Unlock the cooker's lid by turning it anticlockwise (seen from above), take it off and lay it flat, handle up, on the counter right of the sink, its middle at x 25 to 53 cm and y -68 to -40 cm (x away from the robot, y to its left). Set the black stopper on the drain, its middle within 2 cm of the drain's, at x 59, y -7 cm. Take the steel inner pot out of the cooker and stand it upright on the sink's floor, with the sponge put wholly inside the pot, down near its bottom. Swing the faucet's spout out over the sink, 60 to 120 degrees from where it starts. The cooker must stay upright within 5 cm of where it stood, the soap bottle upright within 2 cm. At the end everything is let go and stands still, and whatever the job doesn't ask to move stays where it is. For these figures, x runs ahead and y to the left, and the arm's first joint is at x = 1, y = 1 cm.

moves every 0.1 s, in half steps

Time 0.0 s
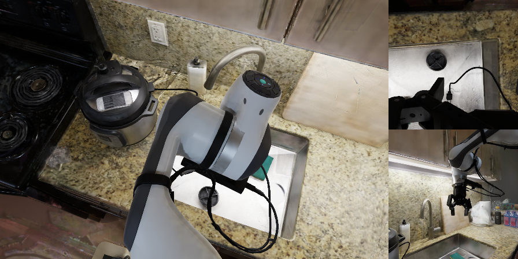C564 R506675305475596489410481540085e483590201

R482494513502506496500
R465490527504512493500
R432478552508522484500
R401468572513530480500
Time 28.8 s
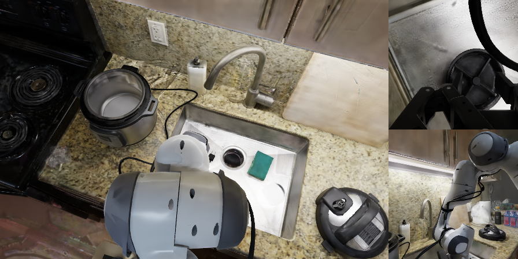C564 R498769322480594528567492574042e495608268

R497500496
hold
hold
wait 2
R499504502495484497500
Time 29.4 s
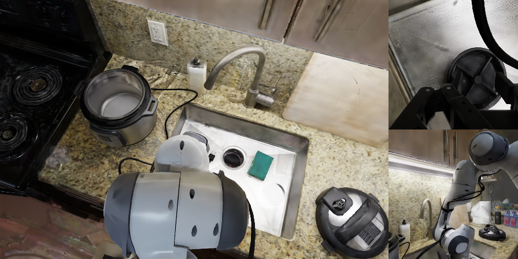C564 R498769322480594528566492574042e495608268

R501510503489466494500
R501520503489470494500
R499528502490484497500
R497534496494496499500
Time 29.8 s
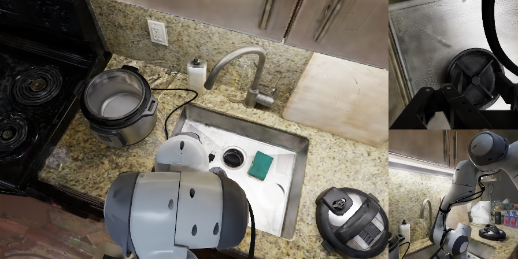C564 R498770322479595523555492583042e495609268

R498538495
R499532497
R500526504
R502520510
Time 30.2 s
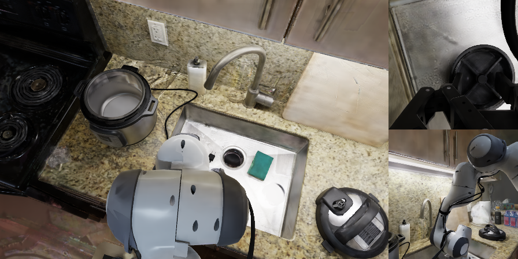C564 R498772320478595521555494583042e495610270

R502518510
R502520510
R502520510
R503518508
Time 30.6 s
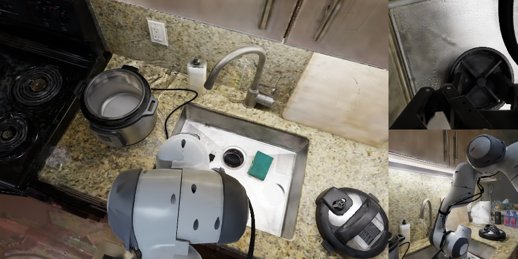C564 R498773321478595521555494583042e495610270

R503516506
R504510502
R504504502
hold
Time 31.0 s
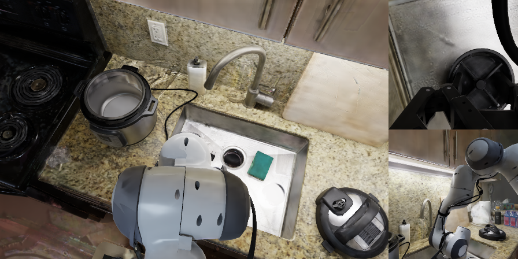C564 R498774322479595521556494583042e496612272

hold
hold
R503502499498500499460
R503502499500500500460
R503500499500500500461
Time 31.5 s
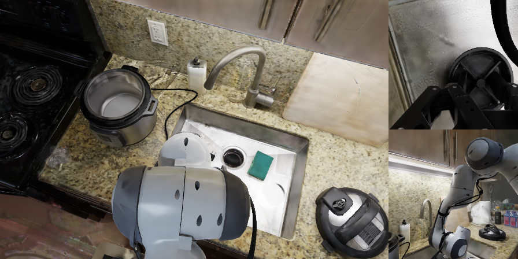C564 R498774322479595521556494583030e496612272

R501502498500500500470
R501502498500500500470
R501502498500498500470
hold
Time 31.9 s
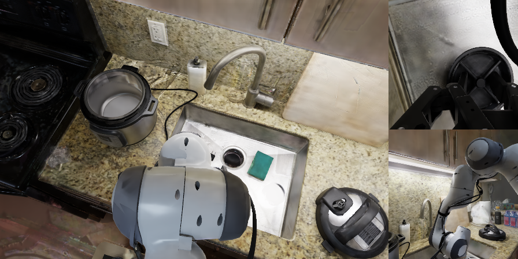C564 R498774322479595521556494583029e496612271

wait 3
R512484490
R523466483
R557450478498490499490
R589434472500482500473
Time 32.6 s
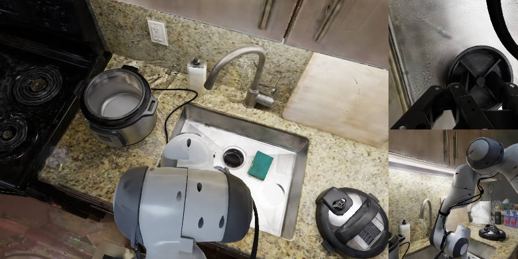C564 R502773321480596520552493585026e498611270

R615426483499468502474
R621422493500458504474
R611432525496444503474
R594446554495434502490
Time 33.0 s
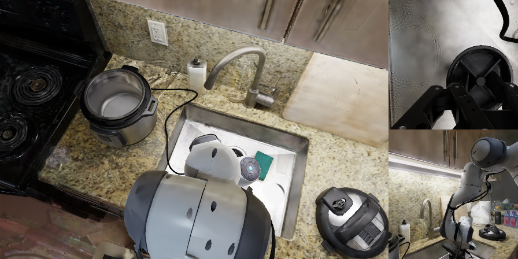C564 R523765324478596516529491595026e503607265

R575462585494428499490
R565476604492424498490
R566492611491422495490
R570504611489418494490
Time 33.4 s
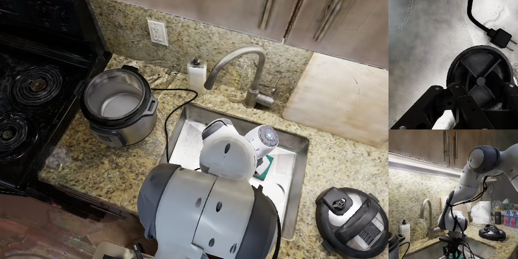C564 R534760340477597507491490599026e506612269

R564528590489430494490
R555544572489442494490
R536558539488462496490
R524564515488476498490
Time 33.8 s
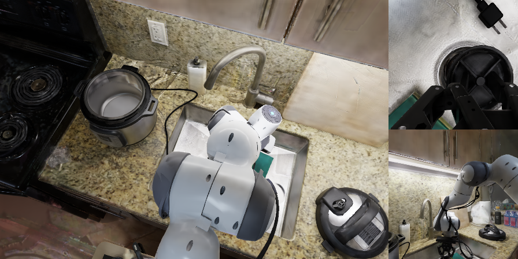C564 R541767352479598501466491593026e510622278

R514548498489486499490
R509530491491492500490
R507512490491494500490
R505504491493496501490
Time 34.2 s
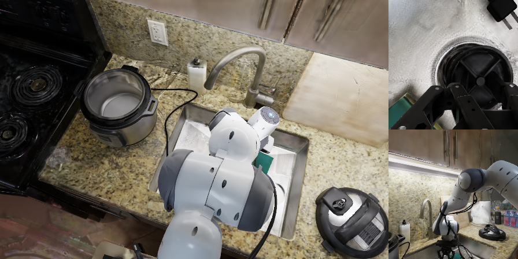C564 R542773353479598499462493592026e511628281

R505504491494498499490
R505504491494498499490
R506504489494498499514
R506504489494498499514
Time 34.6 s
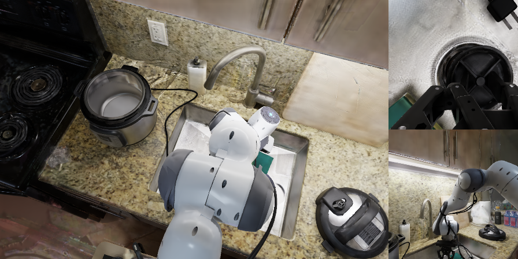C564 R542774353478598499462493592029e511628281

R506502489494498499514
R505500491494498499506
R505494491494498499500
R503494490494498499500
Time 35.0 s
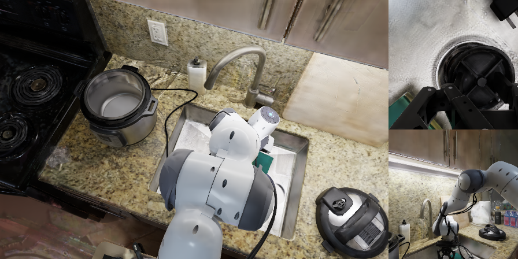C564 R543774352479598498461494592039e511629282

R502496492
R501494494
R500494496
R497496496
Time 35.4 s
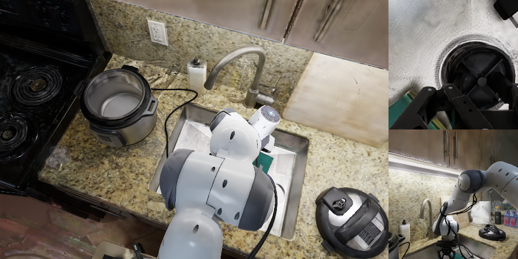C564 R543774352479598496461496592039e511629282

R496496498
R496496500
R496496500
R496496500
R497496501
R497496501
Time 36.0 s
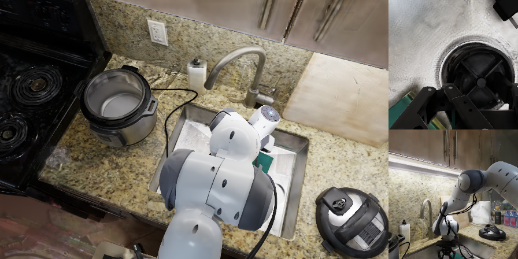C564 R543774352479598495461496592039e511629282

hold
hold
hold
hold
hold
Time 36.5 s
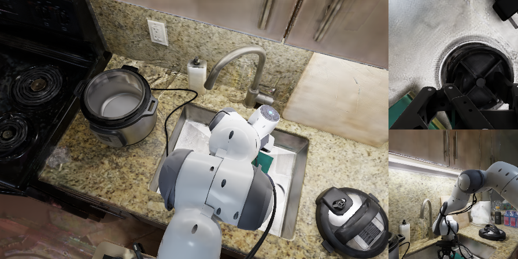C564 R543774352479598495461496592039e511629282

hold
hold
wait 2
R499476497
R499452497
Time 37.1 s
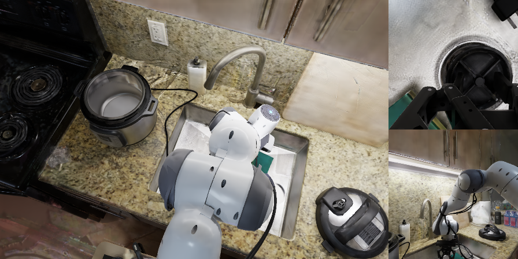C564 R543773352479598495461496592039e510628281

R485416481500500496500
R472386463498500490500
R450372436497498485500
R433368417494496481500
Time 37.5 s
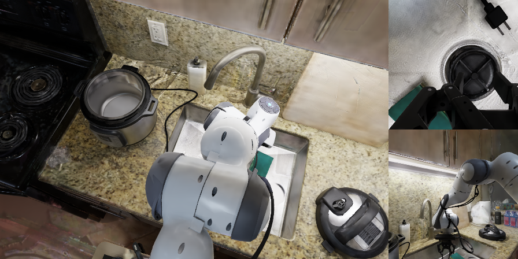C564 R541759349484599494460499592039e505618275

R421370405494496481500
R420372399495496479500
R417374404496498478505
R416374411496498478505
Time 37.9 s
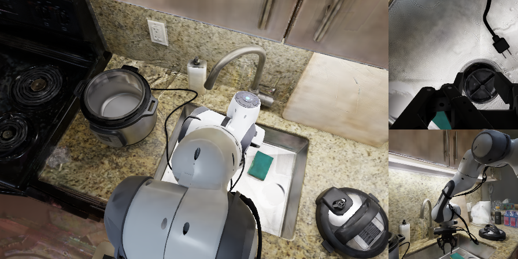C564 R530740338496599490459508591042e495602259

R408372425498498478505
R404372438498496478500
R399372456498496478500
R397374468498496478500
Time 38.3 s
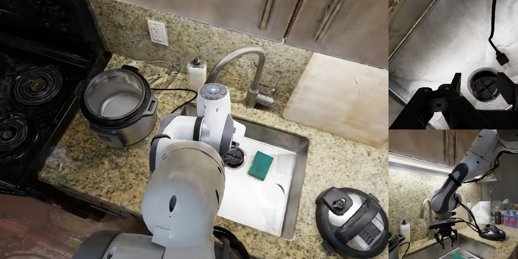C564 R516722330508599486459516590045e491593241

R394378487498496478500
R391382501498494478500
R391386518499494477505
R391388531497494476505
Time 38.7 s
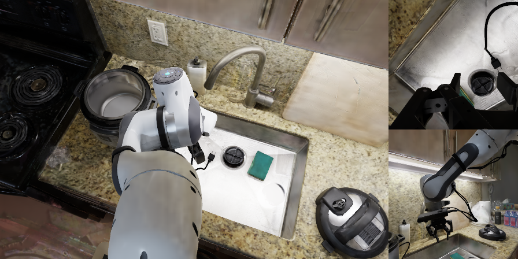C564 R500704328519597484460522589048e489590230

R393390541497496476505
R392392547494496477500
R390394551494494477500
R387398556493494478500
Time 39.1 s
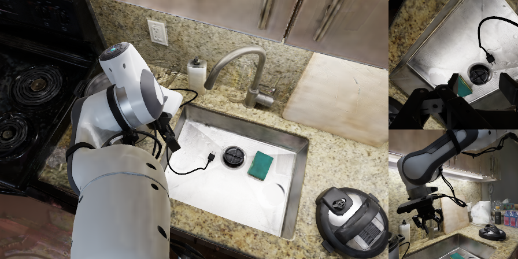C564 R484687331531594482462529588051e485590230

R379414567492494476500
R371430577492494476500
R363464593491494475500
R359492605489494474500
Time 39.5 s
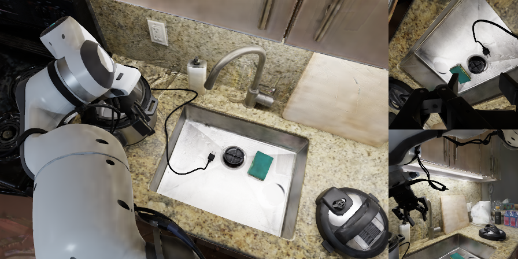C564 R468674337543588481464536586051e478593240

R360528616489494474500
R363556623490496477500
R401556599490496484500
R435544572492498494500
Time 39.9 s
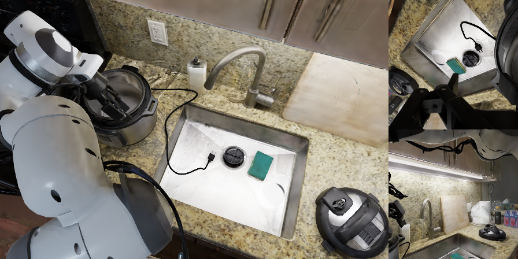C564 R452679349554582479468543584051e467603257

R465524549
R479506532
R483500523
R484504518497496505500
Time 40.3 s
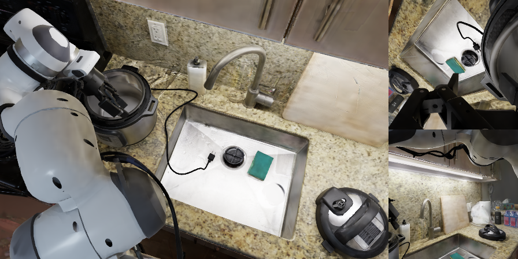C564 R450679352555581478470544585051e464608262

R485510515497496505500
R487514511495496504500
R491512504496496503500
R495506502
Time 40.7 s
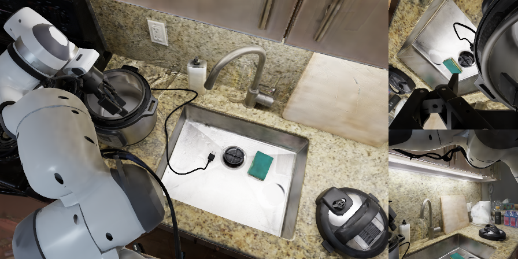C564 R448681354554581478468544584051e463609264

hold
R499496497
R500496496
R500498496
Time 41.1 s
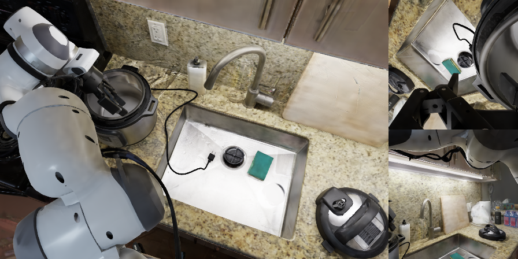C564 R448681354554581478467544583051e463610265

R500498496
R500498496
R502498496
R502498496
R502498496
R502498496
R502500496
R502500496
R502502496
R502502496
R502502496
R502502496
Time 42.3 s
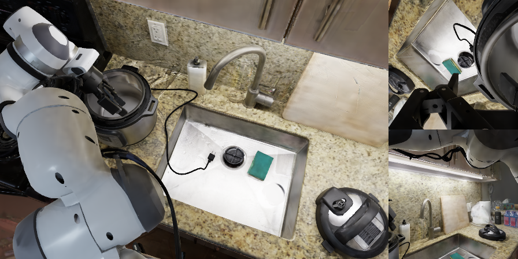C564 R448681354554581478467545583051e463610264

hold
hold
hold
hold
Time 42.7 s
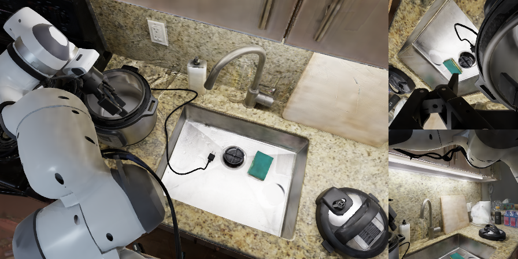C564 R448681353554581478467545583051e464609264

hold
R499518502494502503500
R501534503486504504500
R504550502479506505500
R506560505475506505500
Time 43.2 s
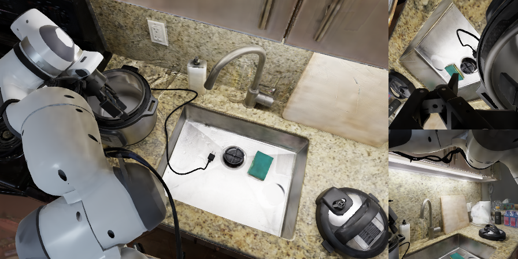C564 R449684352551581472468548581051e464610266

R504562509480504503500
R500556513486502502500
R498550512491500500500
R495546509
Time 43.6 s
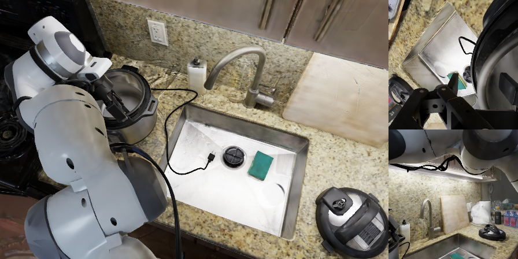C564 R450692351550580466469553579052e463614270

R495534509
R497526510
R497518510
R497514510
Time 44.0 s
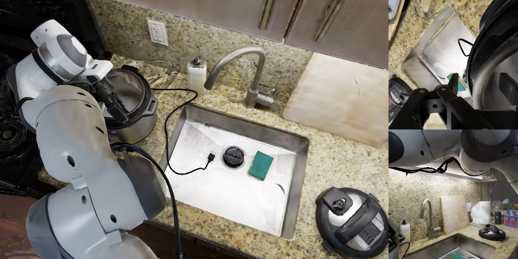C564 R450695351550579465469554578052e463615270

R497512510
R497512510
R497510510499500502460
R497508510499500502460
R498504508500500500460
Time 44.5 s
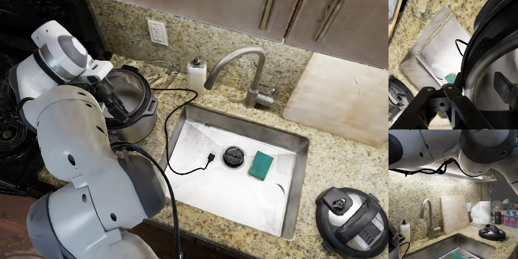C564 R449696352550580465468554578038e463616271

R503500504498500499461
R503502504500500500464
R503502504500500500464
R503502504500500500464
R503502504
R503502504
R503502504
R503502504
R503502504
R503502504
R503502504
R503502504
R503502504
R503502504
R503502504
R503502504
R503484504
R502466505
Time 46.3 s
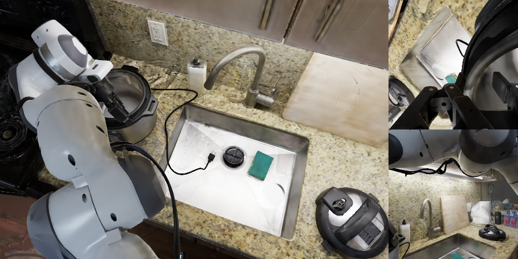C564 R449696352549580465468554578036e463616271

R502442505
R501424503502500501490
R503428499504500500467
R505436494506498501470
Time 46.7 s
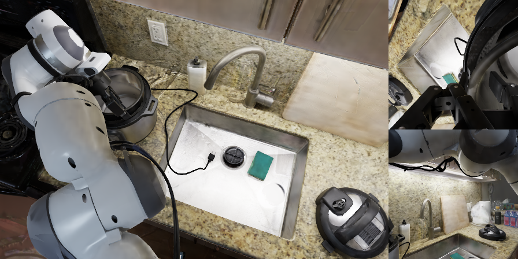C564 R448690354547582467466552578028e463616271

R510444494511498501472
R510444494514496503472
R510444494520494506473
R510446494522494509490
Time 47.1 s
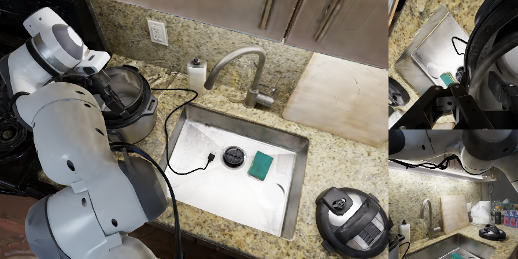C564 R447689355546584470464548580025e464613269

R510446494526492511475
R510446494527492512476
R511448492529490513477
R508450493531490514478
